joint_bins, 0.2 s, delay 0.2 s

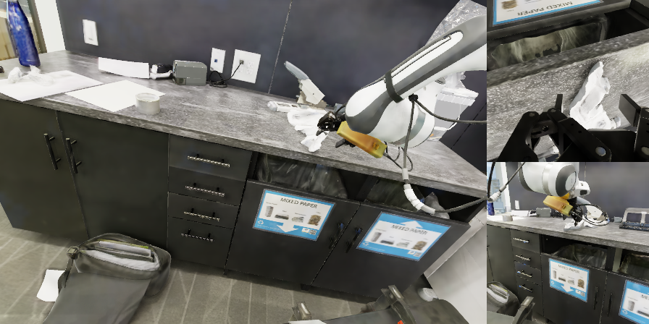R joints -43 23 32 -133 -3 188 12, 656 -95 61, 59 6 -80, 33 89 31, 76. Camera 26 377 372, 80 -26 -54, -18 -97 18

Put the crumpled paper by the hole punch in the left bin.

112 138 143 137 128 118 120 220
